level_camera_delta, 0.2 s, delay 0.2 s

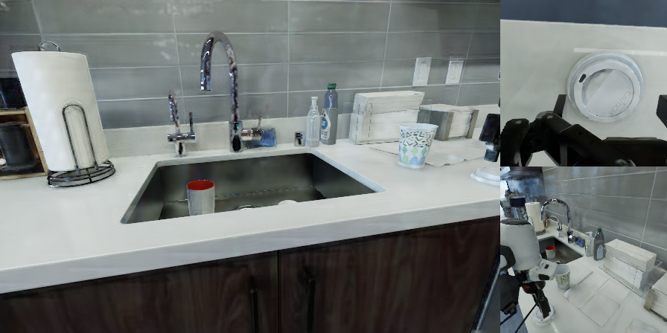R 569 180 519, 0 100 0, -98 0 -21, 88. Camera 231, -1 32 95, 100 4 0

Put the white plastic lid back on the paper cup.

R498532505500500500501
